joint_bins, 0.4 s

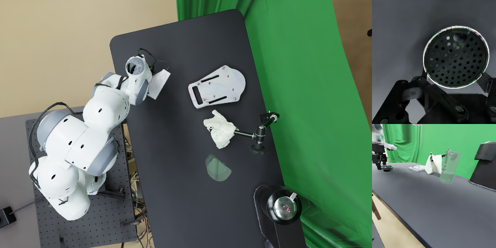R joints 31 30 16 -132 -20 159 -76, 322 396 20, -1 0 -100, -64 -77 1, 76. Camera 474 112 1379, 1 4 -100, 99 -16 0

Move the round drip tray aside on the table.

127 128 129 128 127 128 129 110
